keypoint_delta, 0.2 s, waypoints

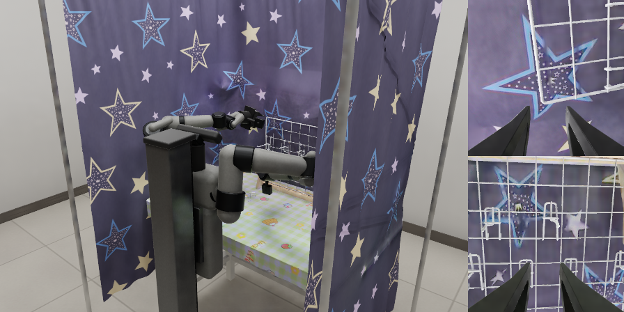R 209 676 1668, 55 32 77, -81 1 58, 27. L 129 485 1839, 77 23 60, -23 97 -8, 32. Base. Camera 857, 0 34 94, 100 0 0

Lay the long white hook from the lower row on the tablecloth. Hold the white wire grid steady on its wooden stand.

R493527519515484492511484501 L507497503499490507493498508 B500500500
